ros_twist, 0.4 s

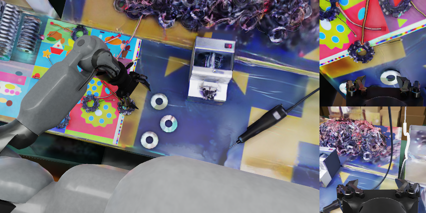R 297 -463 269, 78 28 -57, 34 -94 0, 89. L 316 119 54, -15 -46 -88, 94 -34 2, 73. Camera 108 12 1133, 18 4 -98, 23 -97 0

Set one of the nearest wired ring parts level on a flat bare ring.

right_twist: {linear: {x: 0.000, y: 0.000, z: 0.000}, angular: {x: 0.00, y: 0.00, z: 0.00}}
right_gripper: {position: 0.089}
left_twist: {linear: {x: -0.027, y: 0.081, z: -0.007}, angular: {x: 0.28, y: -0.09, z: -0.18}}
left_gripper: {position: 0.077}
